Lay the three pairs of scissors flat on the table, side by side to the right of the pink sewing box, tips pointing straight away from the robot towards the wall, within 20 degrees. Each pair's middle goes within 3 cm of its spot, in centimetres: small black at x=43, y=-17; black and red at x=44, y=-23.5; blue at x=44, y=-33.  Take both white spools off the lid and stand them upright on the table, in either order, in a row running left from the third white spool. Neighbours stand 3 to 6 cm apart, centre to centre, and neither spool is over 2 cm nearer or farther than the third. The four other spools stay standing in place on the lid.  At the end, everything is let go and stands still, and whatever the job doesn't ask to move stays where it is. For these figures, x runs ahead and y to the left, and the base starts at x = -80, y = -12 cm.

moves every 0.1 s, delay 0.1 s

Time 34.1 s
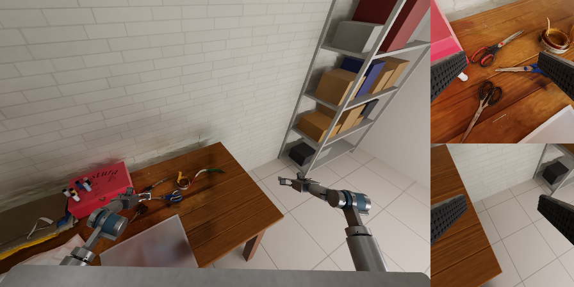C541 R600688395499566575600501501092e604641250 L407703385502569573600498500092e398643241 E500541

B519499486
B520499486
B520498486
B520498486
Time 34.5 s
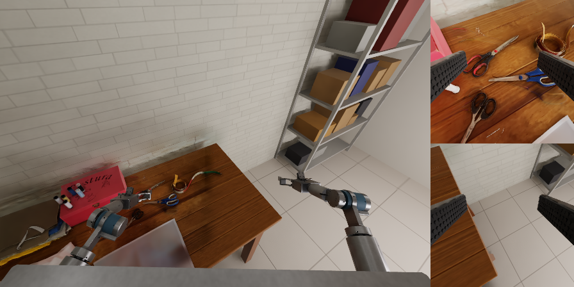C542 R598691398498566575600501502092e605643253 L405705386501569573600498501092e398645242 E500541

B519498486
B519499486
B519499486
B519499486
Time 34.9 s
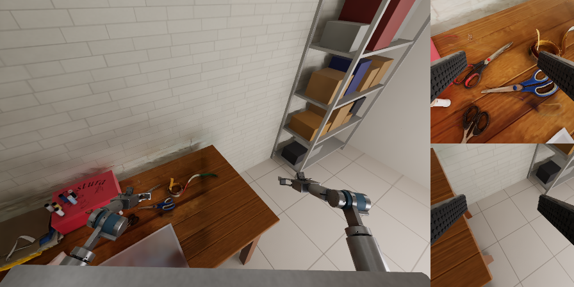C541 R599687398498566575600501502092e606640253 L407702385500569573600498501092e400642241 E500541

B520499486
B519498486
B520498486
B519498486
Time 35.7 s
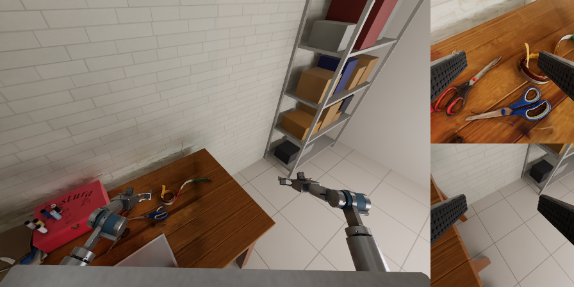C541 R601690392498566575600501502092e607643247 L408705380501569573600498500092e401645236 E500541

B520499486
B520499486
B519499486
B519498486
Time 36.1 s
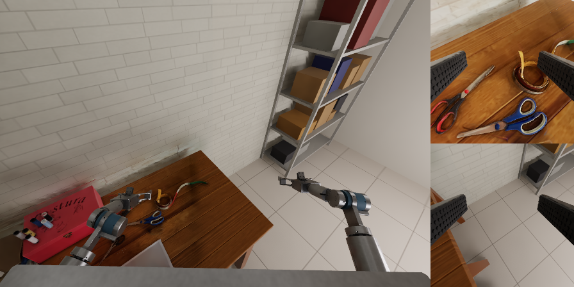C541 R597689397498566575600501501092e603641252 L404704386501569573600498500092e397644242 E500541

B519498486
B519498486
B520499486
B520499486
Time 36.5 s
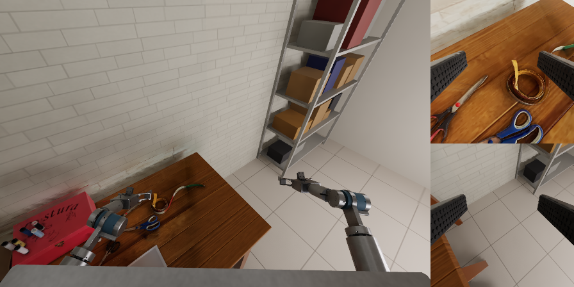C542 R596692390500566575600501500092e599644245 L403707382502569573600498499092e393646238 E500541

B520499486
B519499486
B519499486
B519499486
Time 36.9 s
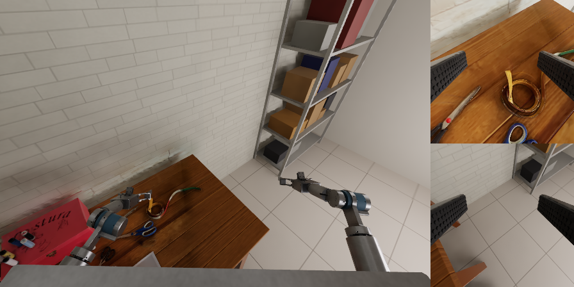C542 R604690394498566575600501502092e610643249 L411705382501569573600498501092e404645238 E500541

B519499486
B519499486
B519498486
B519498486
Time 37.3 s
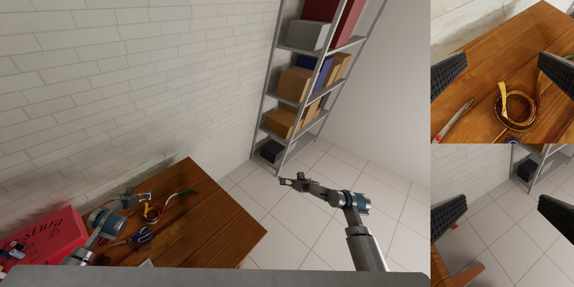C541 R597688396498566575600501502092e604640251 L405703384501569573600498501092e397643240 E500541

B515499490
B510500494
B505500497
hold
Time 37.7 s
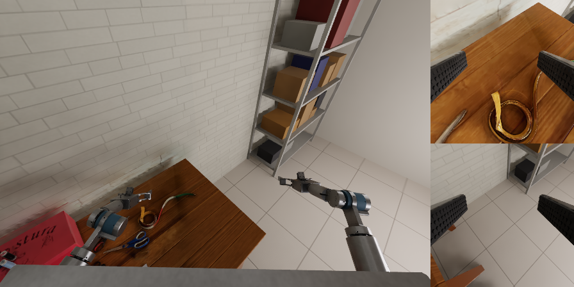C541 R600690399498566575600501502092e606643254 L407705387501569573600498501092e400645243 E500541

hold
hold
hold
L492504491496503500460
L484508483492506500460
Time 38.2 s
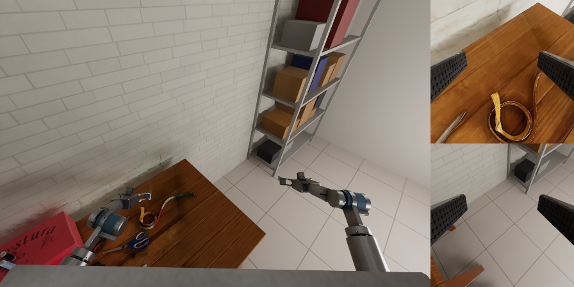C541 R600690399498566575600501502092e606643254 L406706385502571571600498499081e394644244 E500541

L474514471487510501472
L466517462484513502491
L461518459482514503500
L460519458481515503500
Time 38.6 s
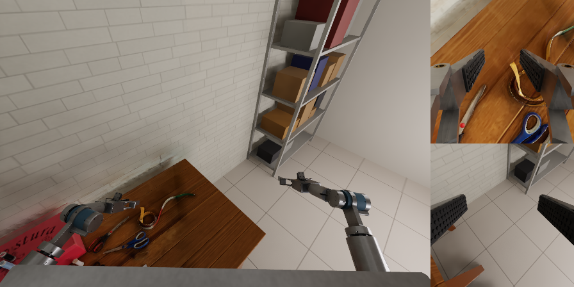C541 R600690399498566575600501502092e606643254 L393713370511585552598499480050e372636247 E500541

L459519458482515505500
L459519458483514506500
L462521459483513507500
L464521462484513507500
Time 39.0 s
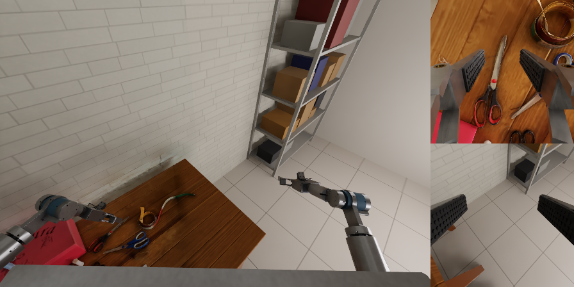C541 R600690399498566575600501502092e606643254 L374722352511596524591500459050e354625253 E500541

L474518474489510505500
L484515484494506504500
L493508492497503502500
L498502498
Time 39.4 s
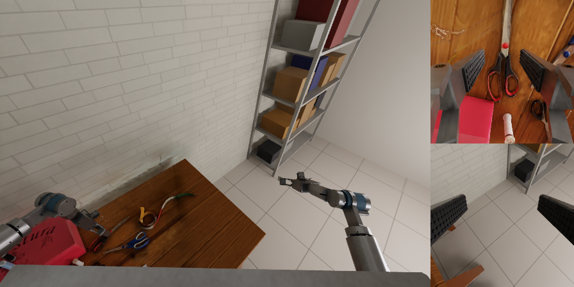C541 R600690399498566575600501502092e606643254 L367728344507599512586500449050e350621258 E500541

hold
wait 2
L501504499
L501507497500501500500
L501511497
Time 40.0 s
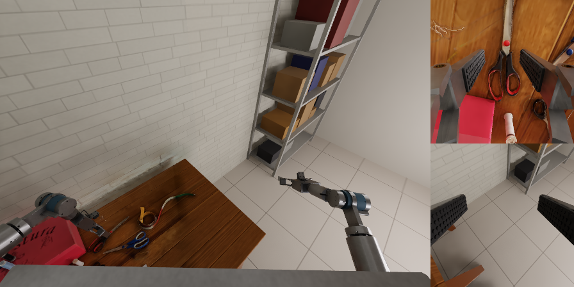C541 R600690399498566575600501502092e606643254 L367729343507599512586500448050e351621258 E500541

L501514498500501500500
L501512500
L500509500
L500506500
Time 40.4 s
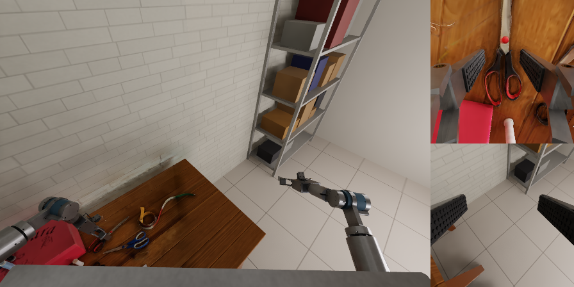C541 R600690399498566575600501502092e606643254 L367735342507599511585500448050e352623258 E500541

L500503501
L500501501500500500484
L500501500500500500484
L500501500500500500478
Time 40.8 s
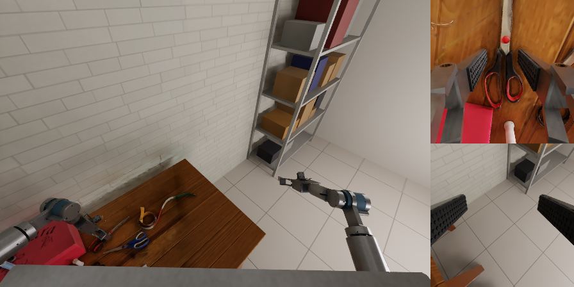C541 R600690399498566575600501502092e606643254 L367736342507599511585500448035e353623258 E500541

L500500500500500500488
L500500501500500500466
L500501501500500500466
L500496500500500500466
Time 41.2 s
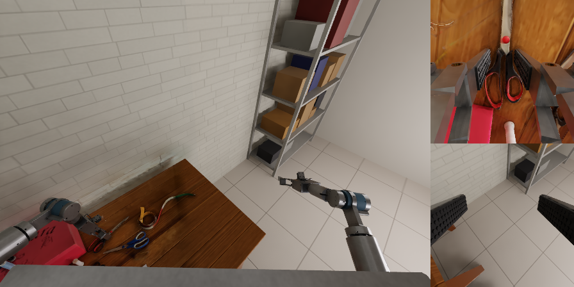C541 R600690399498566575600501502092e606643254 L367736343507599512585500448034e352623258 E500541

L500491500
L501483500
L500476500
L499478500
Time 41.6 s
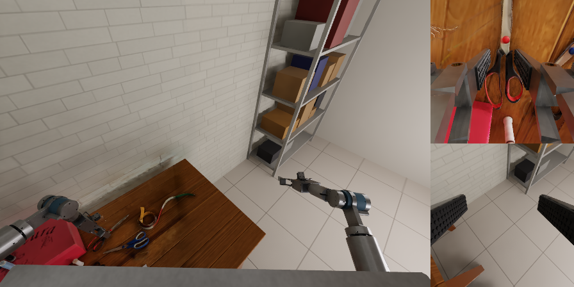C541 R600690399498566575600501502092e606643254 L367729343508599512585500447034e351621257 E500541

L499481500
L500490500
hold
hold
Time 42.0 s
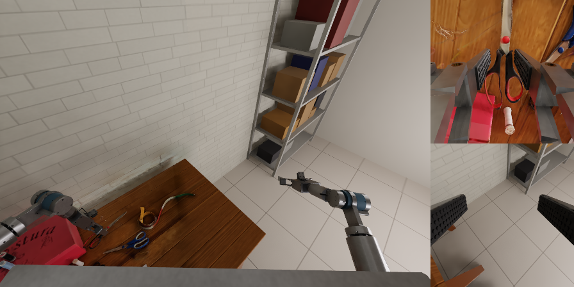C541 R600690399498566575600501502092e606643254 L367724343508599512585500447034e349620257 E500541

hold
L498500504500489500490
L495500509500479500490
L494502515500466500490
L492502521500455500490
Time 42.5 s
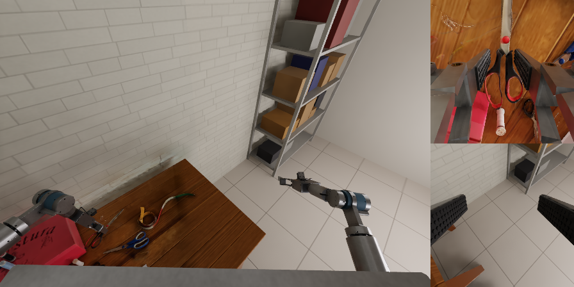C541 R600690399498566575600501502092e606643254 L365724346503599513598500480034e354624259 E500541

L492504524501452500490
L492506524501450500490
L493513521500456500490
L495519520500462500490
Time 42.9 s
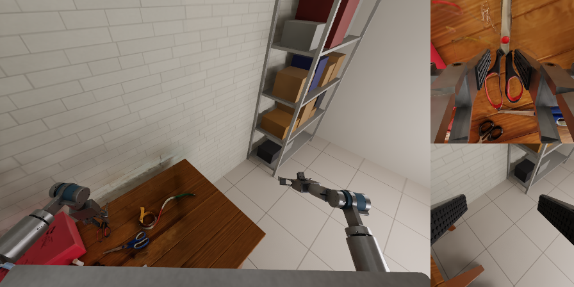C541 R600690399498566575600501502092e606643254 L361728355493599511586500551034e368631267 E500541

L498518513500479500490
L501515506500496500490
L500511501
L500506501
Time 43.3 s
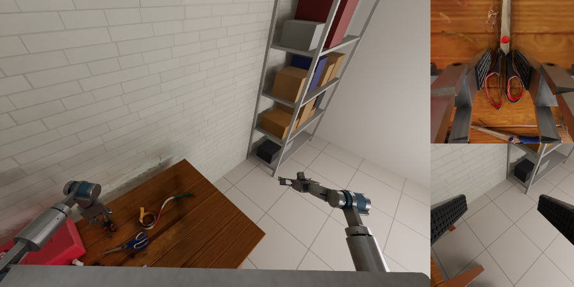C541 R600690399498566575600501502092e606643254 L360735358491599509574500567034e375632273 E500541

L500503501
L500500501
hold
hold
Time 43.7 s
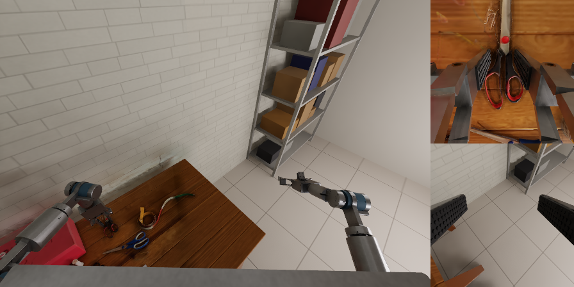C541 R600690399498566575600501502092e606643254 L360736358491599509574500567034e375632273 E500541

L500500500500500500514
L500500500500500500514
L502489499501498500512
L503478497500497500500
L522479483500479500500
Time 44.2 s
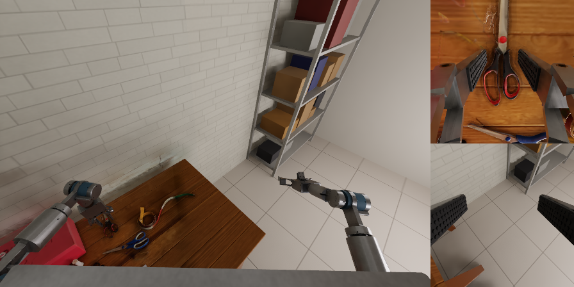C541 R600690399498566575600501502092e606643254 L361731358491599510573500568045e378634271 E500541

L541481472500461500500
L551489464499456499508
L553494463500453499508
L555500462500454499506
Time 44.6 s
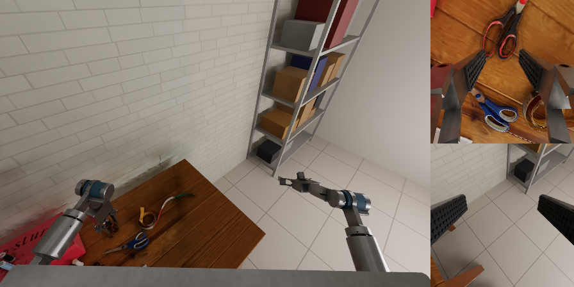C541 R600690399498566575600501502092e606643254 L381725344487599502512500599051e396640265 E500541

L554503464499454500500
L539508474499467500500
L525512483500480500500e515502491
L512508492500490500500e500502494
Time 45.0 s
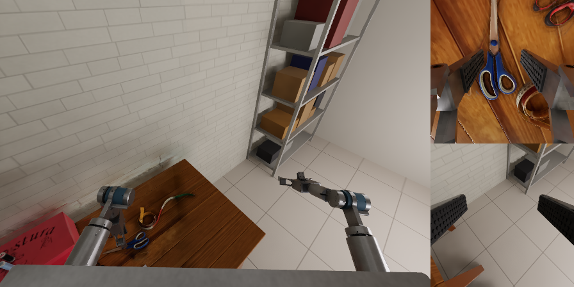C541 R600690399498566575600501502092e606643254 L398728332488599495459500591053e415643261 E500541

L503502498
hold
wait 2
L499504499
L499507498
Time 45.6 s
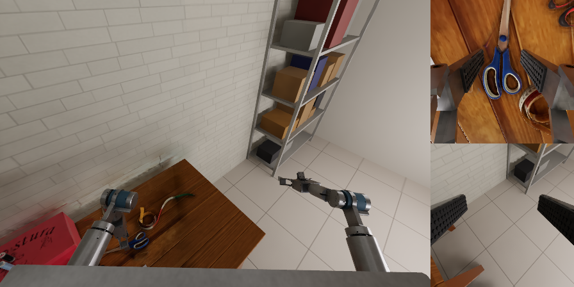C541 R600690399498566575600501502092e606643254 L399729331488599494458500591053e414643259 E500541

L499510498
L499513499499499500500e485501500
L500512499e482501500
L499509500
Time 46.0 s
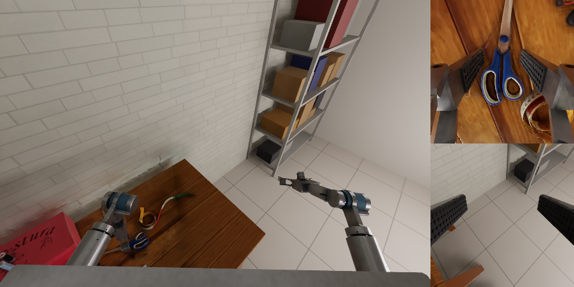C541 R600690399498566575600501502092e606643254 L398734331488599493458501591053e411643259 E500541

L500506500
L500503500
L500501500500500500484
L500500500500500500484e489500499
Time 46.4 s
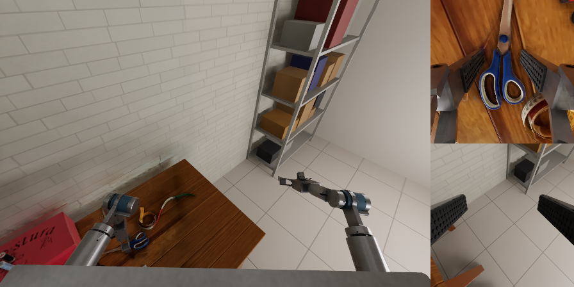C541 R600690399498566575600501502092e606643254 L398736331488599493458501591047e409643259 E500541

L500500500500500500478e488500499
L499501500500500500488
L500501500500500500467
L500500500500500500468
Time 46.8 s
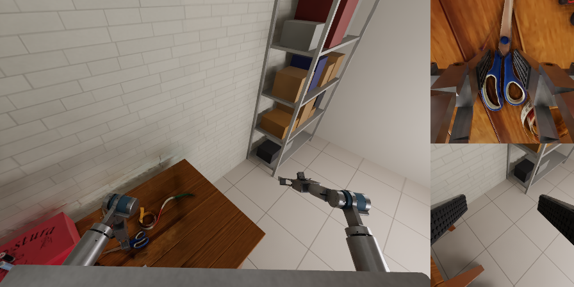C541 R600690399498566575600501502092e606643254 L398736331488599493458501591033e407643259 E500541

L500496500500500500468
L501491499
L500483500e492500499
L500476500e492500500
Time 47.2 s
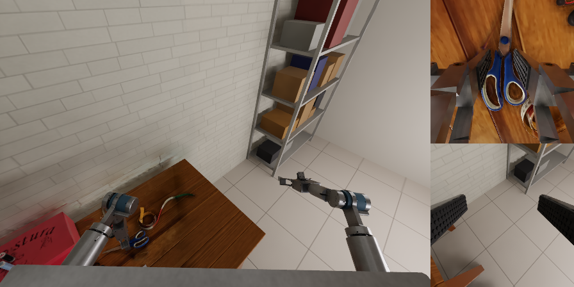C541 R600690399498566575600501502092e606643254 L398732331488599493458501591032e407643259 E500541

L499478500
L500482500
L500490500
L500498500
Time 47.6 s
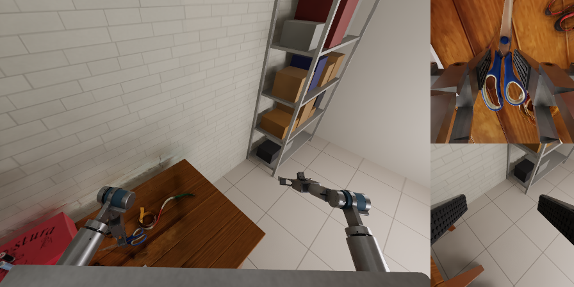C541 R600690399498566575600501502092e606643254 L398724330488599493458501591032e405643260 E500541

hold
hold
L491500507500508500490
L482500514500515500490
L470500525501526500490
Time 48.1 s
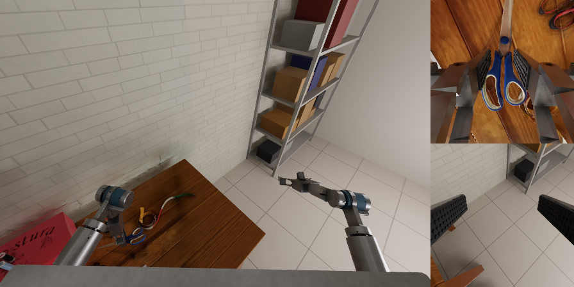C541 R600690399498566575600501502092e606643254 L395724333488599494469502595032e399642262 E500541

L460499534501536500490
L461499543501540500490
L466499550500543500490
L477500556500542500490
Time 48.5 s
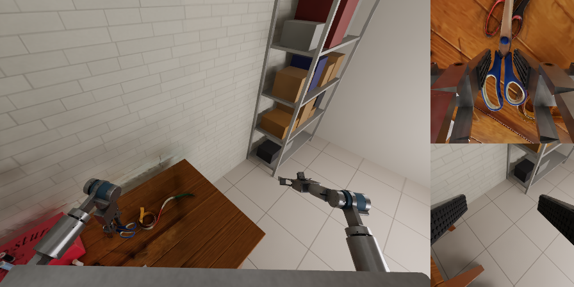C541 R600690399498566575600501502092e606643254 L380725351488599503532501595032e384635272 E500541

L486501561501541500490
L492513548501531500490e495479535
L495523536501521500490e505484529
L499522517500511500490
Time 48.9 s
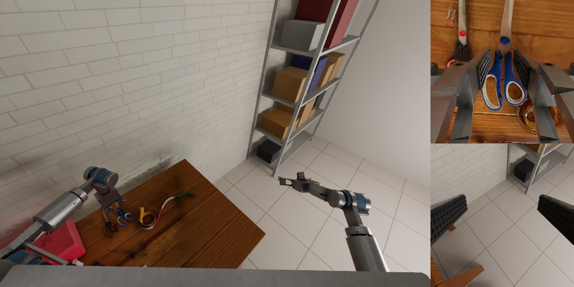C541 R600690399498566575600501502092e606643254 L375731372491599509574500567032e378627285 E500541

L499515506
L500511500
L500506500
L500502500
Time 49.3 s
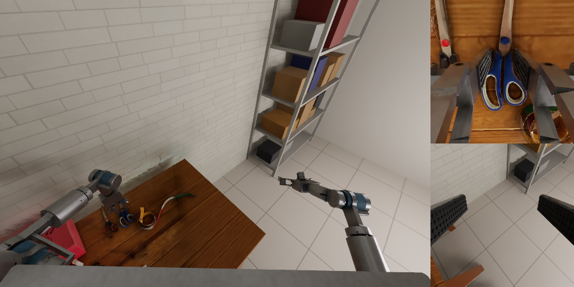C541 R600690399498566575600501502092e606643254 L375735373492599510575500566032e379625289 E500541

hold
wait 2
L499500500500500500514
L500500500500500500513
L500491499500499500512
